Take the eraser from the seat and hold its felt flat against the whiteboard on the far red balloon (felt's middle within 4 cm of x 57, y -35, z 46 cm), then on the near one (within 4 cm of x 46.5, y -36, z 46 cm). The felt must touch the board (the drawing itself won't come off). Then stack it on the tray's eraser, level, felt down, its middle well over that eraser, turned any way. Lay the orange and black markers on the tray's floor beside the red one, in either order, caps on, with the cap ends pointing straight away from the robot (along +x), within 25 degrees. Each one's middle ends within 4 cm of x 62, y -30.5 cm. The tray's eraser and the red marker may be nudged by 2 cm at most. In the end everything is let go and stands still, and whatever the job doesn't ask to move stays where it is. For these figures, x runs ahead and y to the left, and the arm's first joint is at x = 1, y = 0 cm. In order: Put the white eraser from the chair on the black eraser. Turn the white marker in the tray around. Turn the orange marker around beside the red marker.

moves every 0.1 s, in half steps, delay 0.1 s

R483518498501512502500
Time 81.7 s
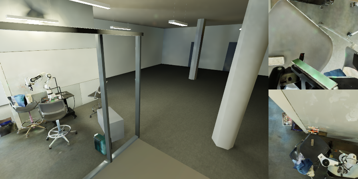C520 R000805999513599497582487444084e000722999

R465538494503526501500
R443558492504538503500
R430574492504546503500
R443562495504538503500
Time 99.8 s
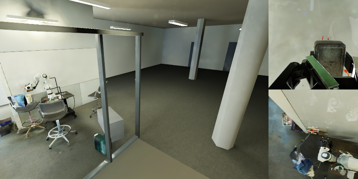C520 R000805999435532569429506430050e000722999

R486536478452536494490
R488536477452536494490
R488536477452536494490
R488538477452536492490
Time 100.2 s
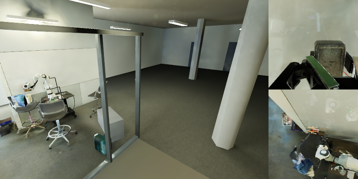C520 R000811999447552567419495441050e000722999

R488538477452536492490
R489538479452536492490
R489538479453536493490
R489538479452536492490
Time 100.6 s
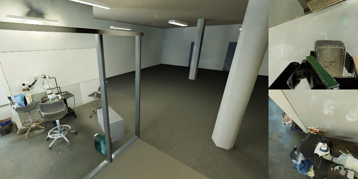C520 R000818999461570560411487456050e000723999

R489538479452536492490
R488538477452536492490
R488536477452536492490
R488538477454534491490
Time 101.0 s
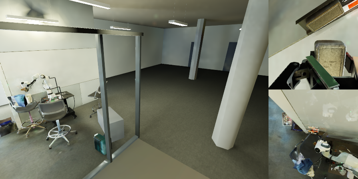C520 R000823999472583548405484472050e000723999

R489538476453534489490
R489538476453532489490
R488538477453532489490
R488538477453530489490
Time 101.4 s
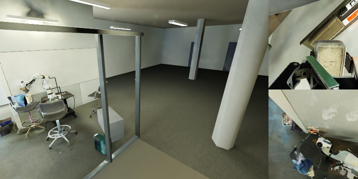C520 R000830999483594529402484493050e000723999

R489540476455530488490
R482556487460526490490
R472572499465522489490
R475562504477516494490
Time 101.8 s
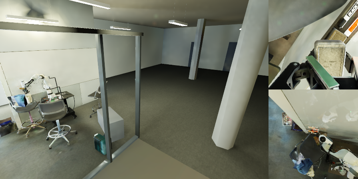C520 R000837999491599506401491511050e000725999

R468568517489510497490
R467566518495504498490
R470558512
R474556507
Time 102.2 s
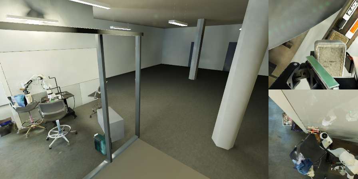C520 R000846999492600501401492515050e000727999

R479550500
R484536491
R488532486
R490528485
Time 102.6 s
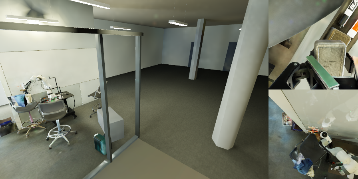C520 R000853999493600502401493515050e000730999

R492524486
R492522486
R493520488
R493518488
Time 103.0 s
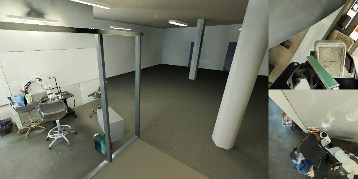C520 R000856999493600502401493515050e000732999

R493518488
R493518488
R494516489
R494510489
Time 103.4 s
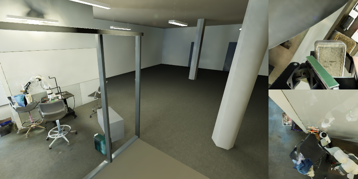C520 R000859999493600502401493515050e000733999

R494506489
R494504489
R494504489
R494504489
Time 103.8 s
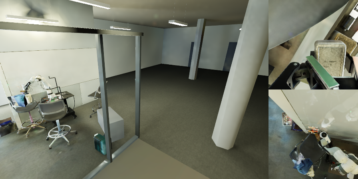C520 R000859999493600502401493515050e000733999

R494504489
R497504490
R499504494
R500504496
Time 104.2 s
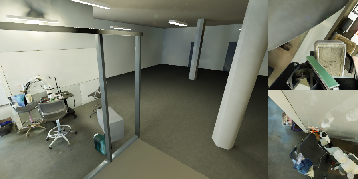C520 R000859999493600501401493515050e000733999

R501504497
R501504497
R501504497502500499516
R501504497502500499516
R501504497502500499516
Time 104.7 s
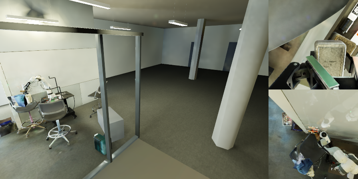C520 R000860999493600501401493515056e000733999

R501502497502502499510
hold
R502494499
R504492498
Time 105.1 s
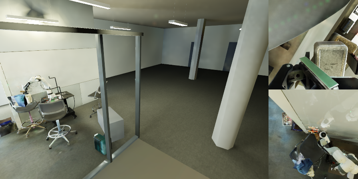C520 R000861999493600502401493515066e000734999

R505494497
R506494499
R506494499
R506494499
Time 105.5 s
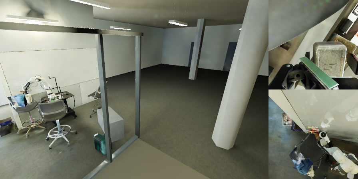C520 R000861999493600502402492516066e000734999

R506494499
R510460497
R513428495
R499418473499506498500
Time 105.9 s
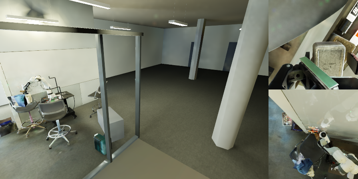C520 R000858999492600502402492517066e000733999

R486420453499514498500
R478440451501516497500
R463474447506526503489
R451502447512536505489
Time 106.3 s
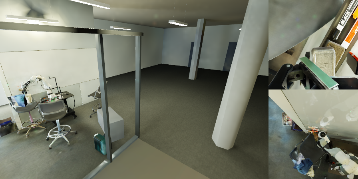C520 R000846999493600498404493526064e000732999

R445526452515544510477
R444542455518548513485
R444550460517548516472
R439552463518548517481
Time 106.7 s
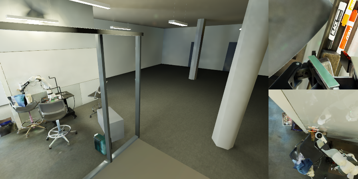C520 R000847999489599503411489544041e000735999

R440554478516538517484
R443552492512526514493
R452550503508516511495
R457544509507510510500
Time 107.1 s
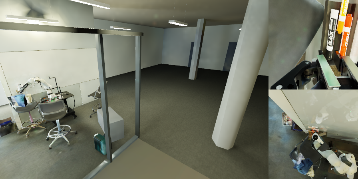C520 R000854999486598511421482559021e000742999

R466532509506506506500
R470528507503504505500
R472526506
R473528505
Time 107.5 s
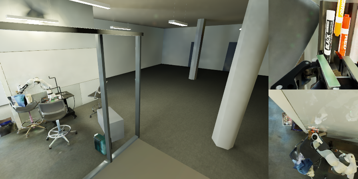C520 R000857999484598513424480562021e000745999

R476532506
R477534503
R478532501
R479528500
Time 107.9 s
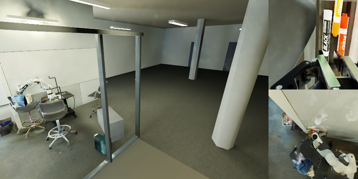C520 R000859999484598514425479563021e000746999

R481522499
R483520498
R483518498
R485518497
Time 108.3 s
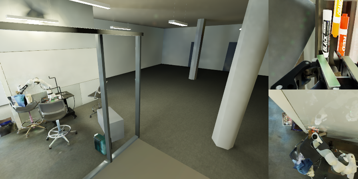C520 R000860999484598514425479563021e000748999

R486516499
R490512499
R493506499
hold
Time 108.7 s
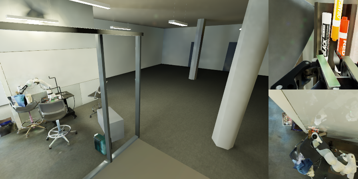C520 R000862999483598514425478562021e000749999

hold
R502496499
R504498500
R504498500
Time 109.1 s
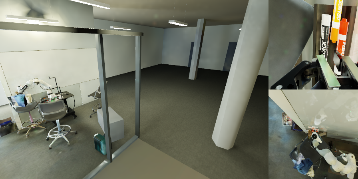C520 R000862999483597514424478561021e000749999

R505498502
R505498502
R505498502
R505498502
R505498502
R505498502
R505498502
R505498502
R505498502
R505498502
R504498500
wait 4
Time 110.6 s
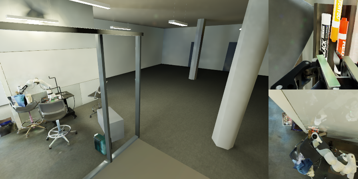C520 R000862999483598514424478562021e000749999

hold
R499506503
R497512506503502501500
R495518507
R490522507
R488520504
R486524503501492502500
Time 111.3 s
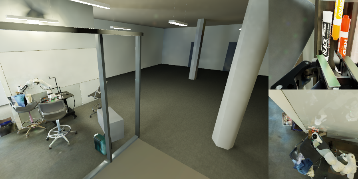C520 R000863999484598514424478562021e000749999

R483528502501482502500
R481526503501482502500
R480528506499488503500
R480528506499494503500
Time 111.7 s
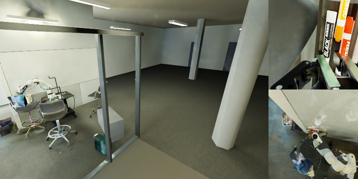C520 R000865999483598513420479557021e000749999

R484526504
R486524503
R488522499
R488520499
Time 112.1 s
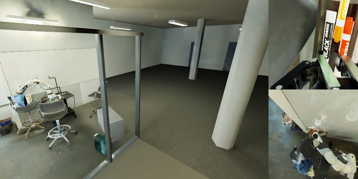C520 R000866999483598512420479555021e000749999

R488520499
R488520499
R491520500
R493516499
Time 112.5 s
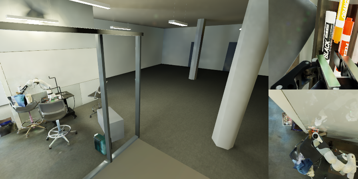C520 R000867999482598512420478555021e000750999

R495510496
R494502494
R497500495
R497500495
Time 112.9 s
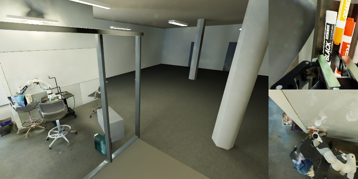C520 R000868999481597512420478555021e000751999

hold
hold
hold
R502500499502500499479
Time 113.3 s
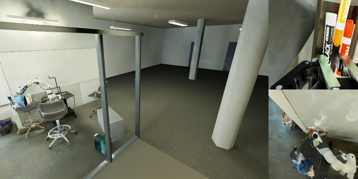C520 R000868999481597512420477555021e000751999

R503500501502500499479
R502500504502502499482
R503498505502502499485
R503498505502502499486
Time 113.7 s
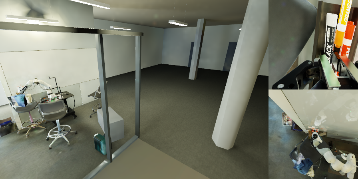C520 R000868999481597512419477555015e000751999

R503498505502502499486
R503498505
R503498505
R503498505
R503498505
R506482503
R510466501
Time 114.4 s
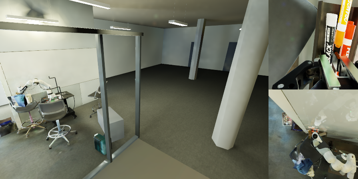C520 R000868999482598513420478555015e000751999

R513446495
R514430488
R511422462
R510422438502498504490
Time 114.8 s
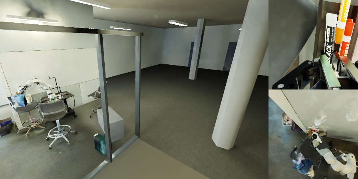C520 R000865999483597514420478555015e000751999

R505432438
R500438429503498505490
R495442428505500504490
R492448434505500504490
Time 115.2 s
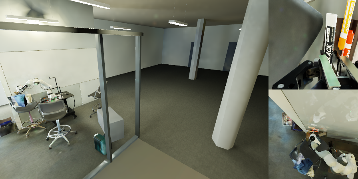C520 R000857999482597515420477555015e000749999

R486458457512458498490
R483472482521416493490
R484484500526380486490
R486488503528364480490
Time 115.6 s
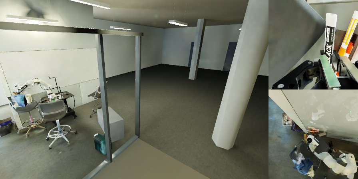C520 R000854999481597518407477527015e000749999

R488484502524356478490
R490476499523352476490
R493470495522350477490
R493468492522350477490
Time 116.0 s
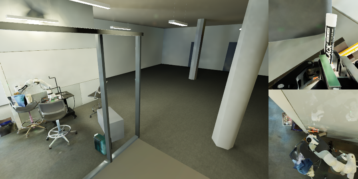C520 R000856999482596520410493457015e000749999

R493468492522348477490
R493470492522348477490
R492472493522348477490
R493472495524348478490
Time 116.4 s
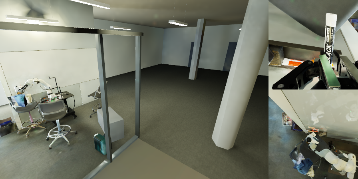C520 R000855999483597519454509412015e000747999

R493472495524348478490
R494472497524348478490
R494472497524348478490
R495470498524350478490
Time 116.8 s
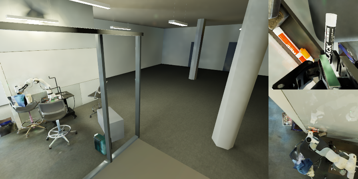C520 R000855999483597518536523410015e000746999

R479478520517392486490
R466486539511434494490
R465486540504466500490
R465498537502480504490
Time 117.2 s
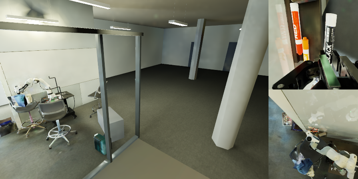C520 R000856999483597518571524434015e000746999

R469508526500486504490
R471514518498488505490
R475518509498488508490
R477518503498490508490
